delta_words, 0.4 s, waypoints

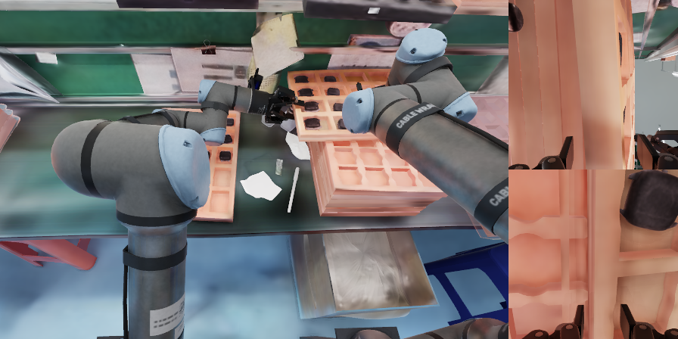R 395 553 503, 24 95 18, -4 -17 98, 37. L 156 579 613, 97 26 3, 26 -97 1, 60. Camera 774, 1 84 55, 100 -2 0

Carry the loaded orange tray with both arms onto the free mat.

R right 1 down 5 away 1 tipaway 0 close 37 L right 3 down 2 tipaway 0 close 41
